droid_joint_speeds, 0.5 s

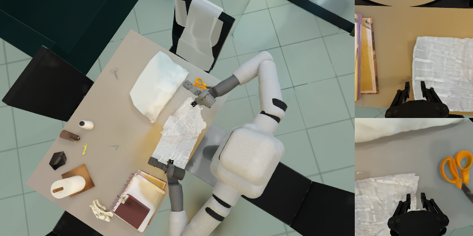R joints 43 57 -77 -120 131 11 -76, 320 -194 41, 22 -5 -97, -21 -98 0, 25. L joints -4 61 40 -131 -120 23 79, 257 233 40, 22 4 -97, 19 -98 0, 27. Camera 266 107 1356, 7 -11 -99, -85 -53 0

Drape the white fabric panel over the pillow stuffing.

[-0.01, -0.01, -0.03, 0.04, -0.04, 0.00, 0.05, 0.66, 0.00, 0.00, 0.06, 0.04, 0.06, -0.02, -0.05, 0.66]
